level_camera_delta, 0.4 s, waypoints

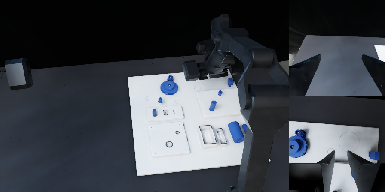R 208 641 627, -6 93 36, 98 -1 18, 26. L -341 426 424, -12 65 75, 99 0 16, 86. Camera 701, -1 76 65, 100 1 0

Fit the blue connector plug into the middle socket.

R593499507497502500499 L500500500500500500500
